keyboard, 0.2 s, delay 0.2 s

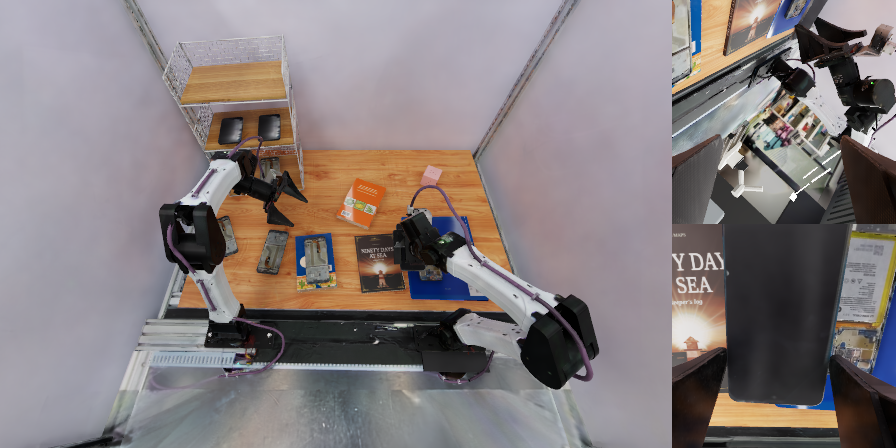R 231 773 338, 4 86 51, 100 -4 0, 76. L -125 656 433, 84 54 -9, 53 -74 41, 83. Camera 864, -1 86 51, 100 1 0

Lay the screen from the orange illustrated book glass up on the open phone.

R> f1 s1 x15
